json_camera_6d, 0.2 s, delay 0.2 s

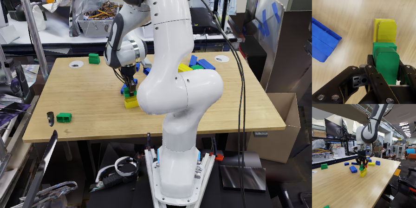R -127 -60 1437, 3 79 62, 36 57 -74, 31. Camera 917, -1 -79 -61
{"arm": {"position": [-0.127, -0.060, 1.437], "rotation": [0.932, -0.245, 0.268, 0.363, 0.567, -0.740], "gripper": 0.031}}

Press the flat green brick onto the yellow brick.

{"arm": {"position": [-0.124, -0.053, 1.435], "rotation": [0.929, -0.235, 0.286, 0.370, 0.565, -0.737], "gripper": 0.000}}
